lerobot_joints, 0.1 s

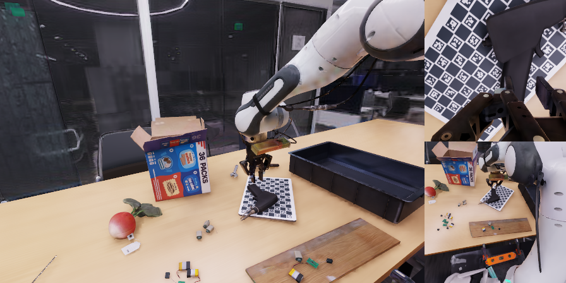R joints 3 38 -5 -96 -1 131 6, 665 -33 90, -7 -6 -100, 14 99 -7, 33. Camera 106 480 506, 83 -46 -32, -49 -87 -2
{"j1.pos": 2.6, "j2.pos": 37.7, "j3.pos": -4.9, "j4.pos": -95.7, "j5.pos": -1.0, "j6.pos": 130.8, "j7.pos": 6.3, "grip.pos": 38}

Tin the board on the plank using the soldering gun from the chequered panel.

{"j1.pos": 2.7, "j2.pos": 39.7, "j3.pos": -5.1, "j4.pos": -95.9, "j5.pos": -1.4, "j6.pos": 133.1, "j7.pos": 6.9, "grip.pos": 84}
